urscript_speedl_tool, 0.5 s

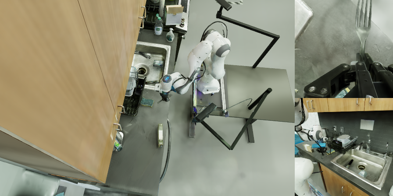R 153 1676 837, 0 100 1, 53 1 -85, 9. Camera 1856, 1 89 45, 100 -1 0

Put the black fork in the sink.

speedl(in_tool([0.035, -0.137, -0.024, 0.00, -0.03, -0.12]), a=5)
rq_move(254)
